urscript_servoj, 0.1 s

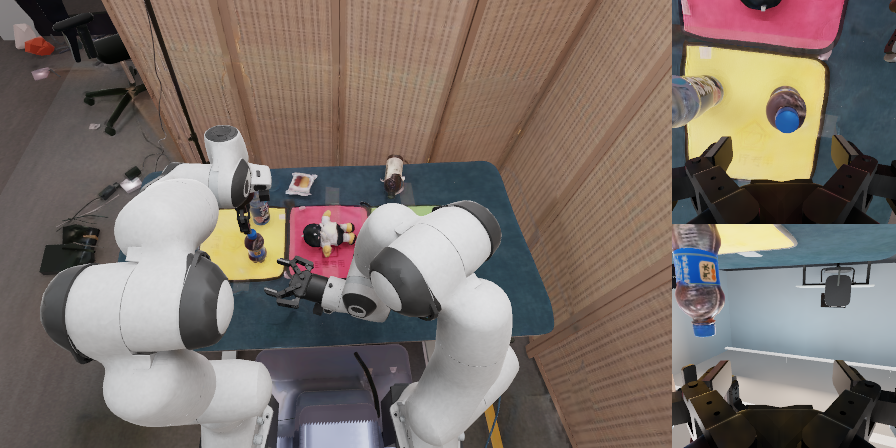R joints 35 17 0 -156 143 96 -41, 328 162 160, 31 95 0, -95 31 0, 85. L joints 2 -6 -3 -137 0 131 36, 479 240 221, 0 1 -100, -99 -14 0, 85. Camera -133 17 1120, 55 -3 -83, -2 -100 2
servoj([0.6154, 0.2947, 0.0001, -2.7294, 2.5028, 1.6682, -0.7198]) # right
rq_move(1) # right
servoj([0.0301, -0.1095, -0.0548, -2.3929, -0.0022, 2.2788, 0.6198]) # left
rq_move(1) # left

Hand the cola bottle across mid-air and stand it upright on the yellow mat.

rq_move(0) # right
servoj([0.0289, -0.1174, -0.0538, -2.4087, -0.0110, 2.2874, 0.6281]) # left
rq_move(0) # left
